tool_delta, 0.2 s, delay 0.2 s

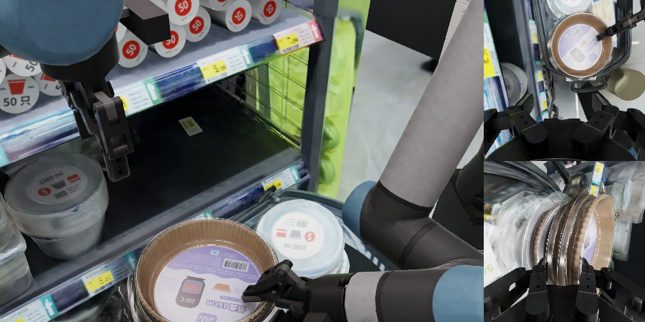R 28 566 381, -70 59 40, -51 -81 29, 35. L -155 332 424, 1 100 -1, 55 -1 -83, 85. Camera 649, 0 63 77, 100 0 0

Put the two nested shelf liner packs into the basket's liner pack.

R498500502500499500470 L500500500
